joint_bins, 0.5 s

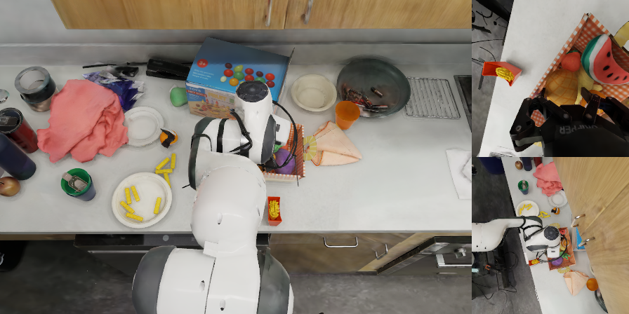R joints -4 29 -3 -101 -4 133 53, 667 -99 81, 4 -8 -100, 85 53 -1, 88. Camera 157 -56 1073, 46 2 -89, 4 -100 0

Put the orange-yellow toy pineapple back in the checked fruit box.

127 71 127 82 128 130 126 255
